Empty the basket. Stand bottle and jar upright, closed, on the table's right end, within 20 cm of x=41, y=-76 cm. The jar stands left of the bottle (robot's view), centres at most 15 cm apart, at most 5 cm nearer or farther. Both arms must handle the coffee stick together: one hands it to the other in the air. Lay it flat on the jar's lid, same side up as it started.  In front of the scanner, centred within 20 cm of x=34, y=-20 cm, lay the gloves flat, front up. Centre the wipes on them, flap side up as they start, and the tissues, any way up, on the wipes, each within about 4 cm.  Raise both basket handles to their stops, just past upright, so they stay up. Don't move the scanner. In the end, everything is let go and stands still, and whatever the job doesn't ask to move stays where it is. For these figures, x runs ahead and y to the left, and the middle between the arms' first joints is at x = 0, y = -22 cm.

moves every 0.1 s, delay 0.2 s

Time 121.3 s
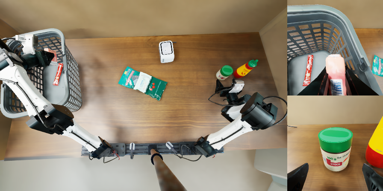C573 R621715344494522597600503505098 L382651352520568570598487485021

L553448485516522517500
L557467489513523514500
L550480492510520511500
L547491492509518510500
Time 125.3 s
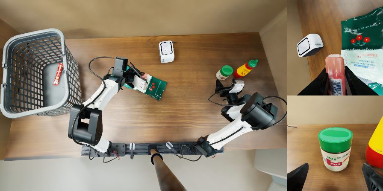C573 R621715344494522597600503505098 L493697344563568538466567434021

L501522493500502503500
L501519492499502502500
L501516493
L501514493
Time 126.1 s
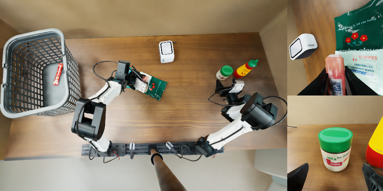C573 R621715344494522597600503505098 L494705344562569537465567435021

L500507493
L500506494
L500505494
L500505494
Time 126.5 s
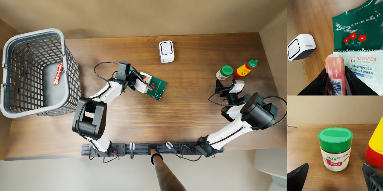C573 R621715344494522597600503505098 L494707344562569537464567435021

L500504495
L500502496
L499502497
L500501497
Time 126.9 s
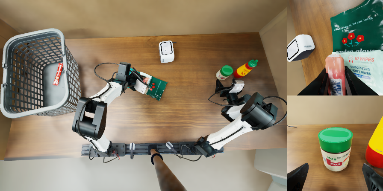C573 R621715344494522597600503505098 L494708343562570537463567436021

L500501497
L500501497
L499500498
L499500498
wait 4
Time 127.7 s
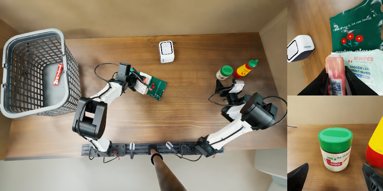C573 R621715344494522597600503505098 L494708343562570537462567436021

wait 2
L500498501500500500525
L500499501500500500525
L501497503501500499513
L501495505
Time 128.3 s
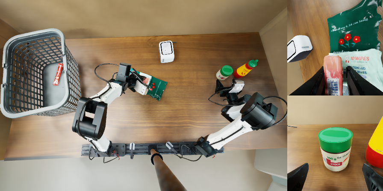C573 R621715344494522597600503505098 L494709341561571535462565434045

L501495505
L501495504
L499494500
L497492495
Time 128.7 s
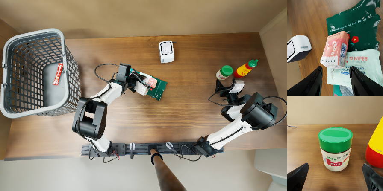C573 R621715344494522597600503505098 L494709341561571535462565435045

L494492487
L492491482
L491490478
L490489477
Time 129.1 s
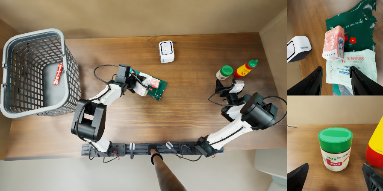C573 R621715344494522597600503505098 L493708339561571535462565435045

L482478479500498498500
L475469481499495498500
L460460492498488495500
L450456500497483492500
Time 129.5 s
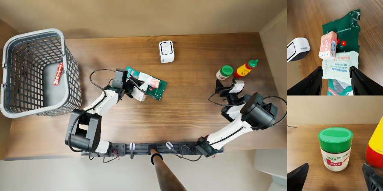C573 R621715344494522597600503505098 L489704331560571535463565434045

L444457505494479491500
L445454508494477490500
L447447513496477489500
L446444514497477489500
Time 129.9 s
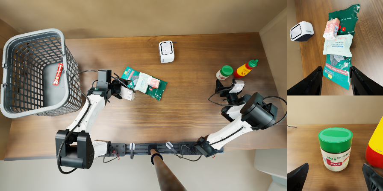C573 R621715344494522597600503505098 L472693328556572542479561423045

L446444513497477489500
L445445512497477489500
L445445511497477489500
L444446511497477489500
